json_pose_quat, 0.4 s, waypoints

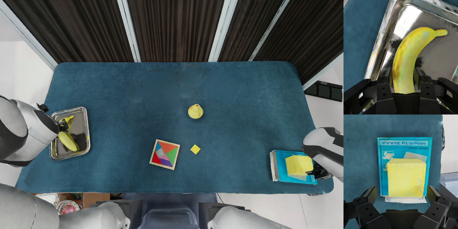R 247 -544 126, 0 1 -100, -100 4 0, 85. L 359 528 41, 7 6 -100, 62 -78 0, 37. Camera 104 -12 877, 40 1 -92, 3 -100 0
{"right": {"position": [0.247, -0.544, 0.126], "rotation": [0.006, -0.693, 0.721, 0.004], "gripper": 0.085}, "left": {"position": [0.359, 0.528, 0.041], "rotation": [0.018, -0.944, -0.328, -0.044], "gripper": 0.037}}

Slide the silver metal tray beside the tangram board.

{"right": {"position": [0.239, -0.545, 0.145], "rotation": [-0.002, -0.686, 0.728, 0.001]}, "left": {"position": [0.358, 0.529, 0.058], "rotation": [0.013, -0.945, -0.325, -0.042], "gripper": 0.052}}
